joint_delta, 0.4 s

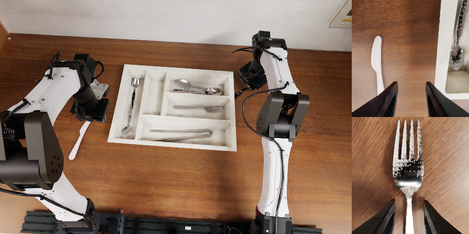R joints -1 157 148 -75 2 48, 542 -267 14, 10 -4 -99, -75 -66 -4, 34. L joints 3 102 76 -65 -1 9, 318 275 88, -5 0 -100, -9 -100 1, 36. Camera -6 7 794, 45 1 -90, 6 -100 2

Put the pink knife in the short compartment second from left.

R503499497495504503466 L590452446525503625499
